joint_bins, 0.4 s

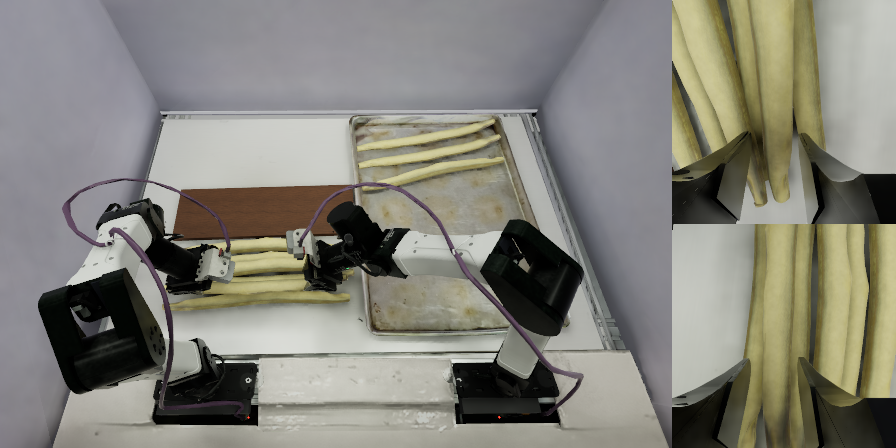R joints 52 105 58 5 -35 -28, 204 103 76, -9 83 -54, 99 11 2, 39. L joints 19 81 50 -68 26 115, 200 329 66, 0 -47 -88, -100 4 -2, 39. Camera -109 45 859, 50 -1 -87, -1 -100 1

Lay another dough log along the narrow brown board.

128 133 126 135 128 128 114 128 131 123 137 128 128 113
